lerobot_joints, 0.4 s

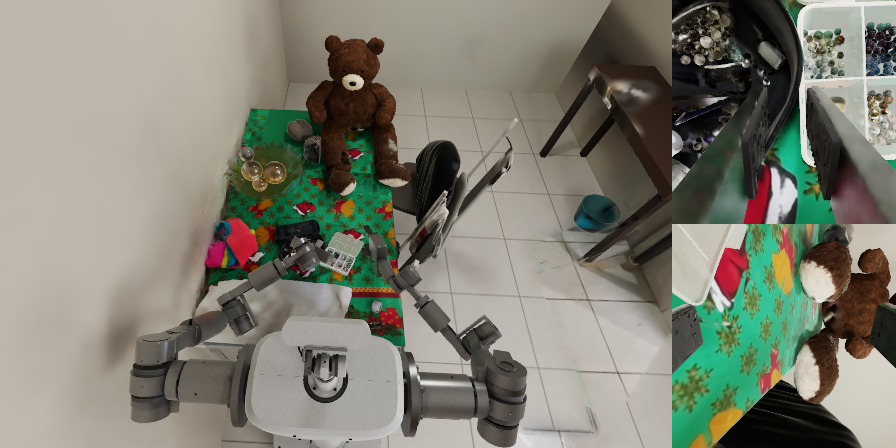R joints 136 -76 -139 -76 4 37 -51, 689 -129 86, 89 31 -34, 32 12 94, 94. L joints -123 -100 146 -77 -8 83 -33, 612 72 37, 38 -17 -91, -43 -90 -1, 19. Camera -150 -16 1395, 57 2 -82, 5 -100 2
{"right_j1.pos": 135.8, "right_j2.pos": -76.2, "right_j3.pos": -139.1, "right_j4.pos": -76.4, "right_j5.pos": 4.4, "right_j6.pos": 37.4, "right_j7.pos": -51.1, "right_grip.pos": 100, "left_j1.pos": -122.5, "left_j2.pos": -100.1, "left_j3.pos": 146.1, "left_j4.pos": -77.0, "left_j5.pos": -8.0, "left_j6.pos": 82.7, "left_j7.pos": -32.8, "left_grip.pos": 21}

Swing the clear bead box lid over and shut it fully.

{"right_j1.pos": 135.8, "right_j2.pos": -76.2, "right_j3.pos": -139.1, "right_j4.pos": -76.4, "right_j5.pos": 4.4, "right_j6.pos": 37.4, "right_j7.pos": -51.1, "right_grip.pos": 100, "left_j1.pos": -122.6, "left_j2.pos": -100.2, "left_j3.pos": 146.1, "left_j4.pos": -76.8, "left_j5.pos": -8.1, "left_j6.pos": 82.7, "left_j7.pos": -32.8, "left_grip.pos": 11}
